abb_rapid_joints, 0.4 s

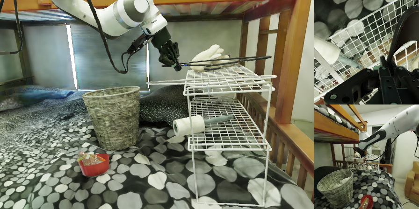R joints 29 31 -18 -78 -11 135 92, 805 172 387, 50 -16 -85, 83 38 42, 7. Camera 227 -480 506, 56 77 -30, 81 -59 -2
MoveAbsJ [29.5,31.1,-18.1,-77.5,-11.4,134.6,92.1], vmax, fine, tool0;
g_MoveTo 7.2;

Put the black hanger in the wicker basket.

MoveAbsJ [30.5,28.2,-18.5,-81.1,-12.2,133.6,92.6], vmax, fine, tool0;
g_MoveTo 0.0;
